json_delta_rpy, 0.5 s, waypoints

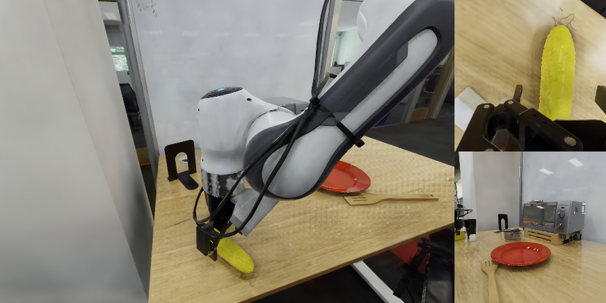R 534 337 38, -1 0 -100, -7 100 0, 88. Camera 305 544 421, 66 -62 -42, -69 -72 -2

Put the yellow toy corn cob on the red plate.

{"arm": {"position": {"x": -3.5, "y": -1.7, "z": -14.0}, "rotation": {"roll": 0.3, "pitch": -0.1, "yaw": 0.1}, "grip": 0.38}}
